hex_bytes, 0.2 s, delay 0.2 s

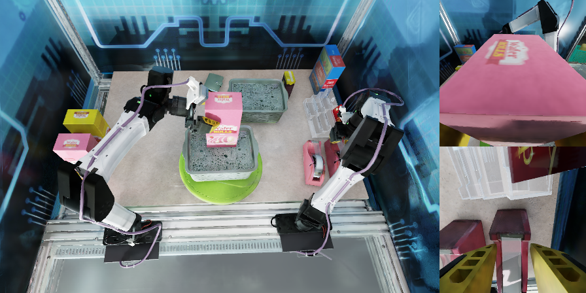R 506 852 500, 0 100 0, 100 0 -7, 44. L 2 608 454, 96 26 2, 3 -1 -100, 82. Camera 931, 2 87 48, 100 -2 0

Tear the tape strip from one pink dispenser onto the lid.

7F87F380180B7F87FB8887FD80480380080080020C
